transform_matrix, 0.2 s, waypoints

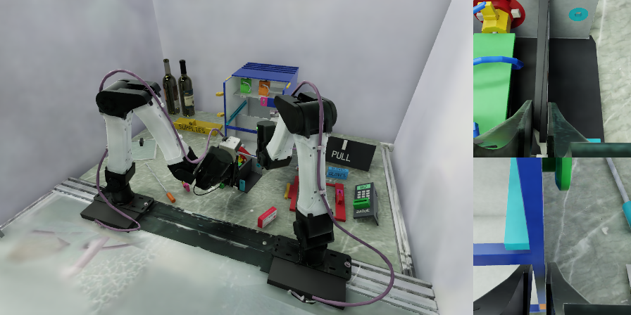R 416 -117 88, 98 -6 -17, -6 -100 1, 7. L 218 -15 67, 95 -20 -25, -20 -98 1, 8. Camera -447 -266 627, 77 29 -58, 35 -94 0
right matrix: 0.169 -0.056 0.984 0.416 -0.002 -0.998 -0.056 -0.117 0.986 0.008 -0.169 0.088; gripper: 0.007
left matrix: 0.248 -0.204 0.947 0.218 -0.043 -0.979 -0.200 -0.015 0.968 0.009 -0.251 0.067; gripper: 0.008

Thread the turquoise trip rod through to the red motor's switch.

right matrix: 0.166 -0.047 0.985 0.412 -0.001 -0.999 -0.048 -0.110 0.986 0.007 -0.166 0.089; gripper: 0.000
left matrix: 0.261 -0.212 0.942 0.217 -0.063 -0.977 -0.202 -0.014 0.963 -0.006 -0.268 0.065; gripper: 0.000
